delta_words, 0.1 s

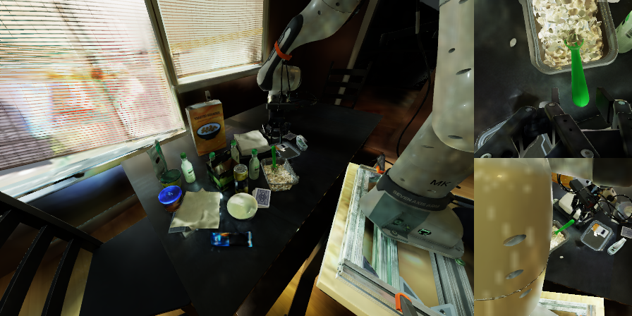R 177 414 668, -2 88 -47, -100 0 5, 44. Camera 551, -3 61 79, 100 5 0

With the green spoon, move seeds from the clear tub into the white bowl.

R left 7 up 2 away 6 cw 2 open 1
